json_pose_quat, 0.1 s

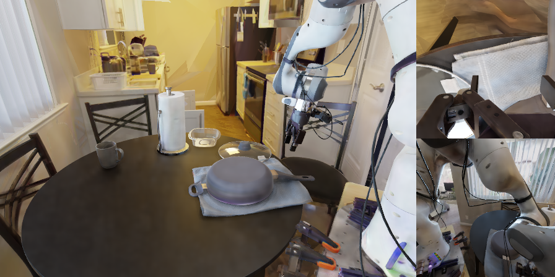R 379 -408 114, 17 11 -98, -58 82 -1, 73. Camera 109 572 568, 54 -75 -39, -82 -58 -2
{"arm": {"position": [0.379, -0.408, 0.114], "rotation": [0.098, -0.303, 0.948, 0.025], "gripper": 0.073}}

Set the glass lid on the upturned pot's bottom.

{"arm": {"position": [0.417, -0.414, 0.108], "rotation": [0.076, -0.282, 0.956, 0.031], "gripper": 0.078}}
